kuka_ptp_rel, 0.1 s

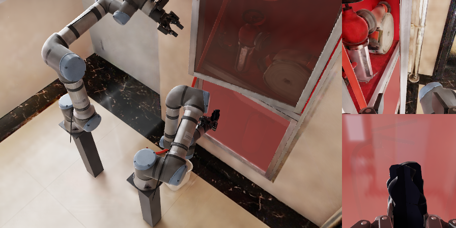R joints -71 -167 -117 87 71 5, 632 -303 526, 96 -1 -28, -1 -100 0, 36. L joints -90 -89 -82 -75 31 63, 529 -74 1182, 20 -86 -47, -97 -23 0, 66. Camera -538 -906 2253, 47 39 -79, 64 -77 0

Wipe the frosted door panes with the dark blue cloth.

R: PTP_REL {A1 0.91, A2 0.02, A3 -0.01, A4 -0.12, A5 -0.87, A6 0.29}
R: GRIP(0.0)
L: GRIP(66.1)
